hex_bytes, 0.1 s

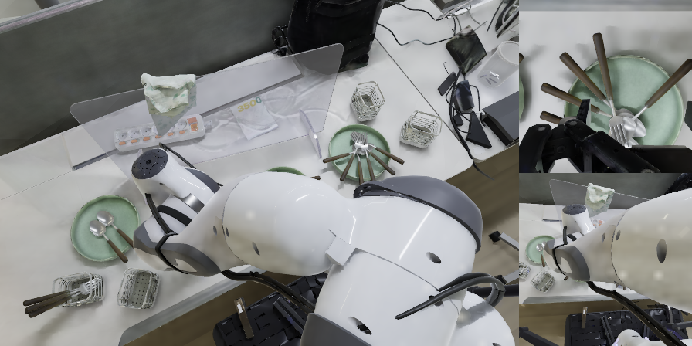R -165 868 190, 9 99 -15, -90 2 -44, 88. Camera 1039, 0 92 38, 100 0 0

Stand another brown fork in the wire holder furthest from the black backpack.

8107C680980D7D87CB00F
